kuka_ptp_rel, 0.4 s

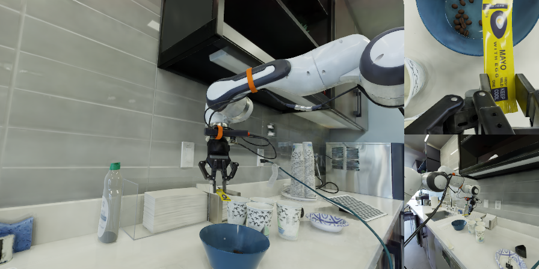R joints -3 36 10 -70 5 91 40, 654 89 162, -29 17 -94, 56 83 -2, 24. Camera 221 560 277, 75 -66 9, -67 -74 6

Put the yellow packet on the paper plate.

PTP_REL {A1 -6.03, A2 -5.17, A3 -1.36, A4 -8.39, A5 -5.11, A6 2.59, A7 -20.03}
GRIP(0.1)
